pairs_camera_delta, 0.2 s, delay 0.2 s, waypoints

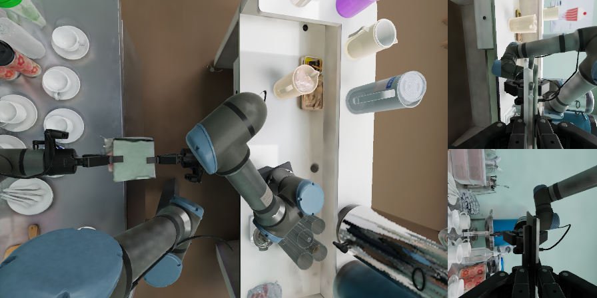R -254 38 671, -88 3 -47, 48 5 -88, 10. L -336 32 628, 88 -3 47, 47 5 -88, 9. Camera 972, 23 5 -97

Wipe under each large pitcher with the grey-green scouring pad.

R: position x=+0 y=+0 z=+0 rotation rx=+0.0 ry=-0.1 rz=+0.0 grip=+28 | L: position x=+0 y=+0 z=-1 rotation rx=-0.2 ry=-0.1 rz=+0.0 grip=-9
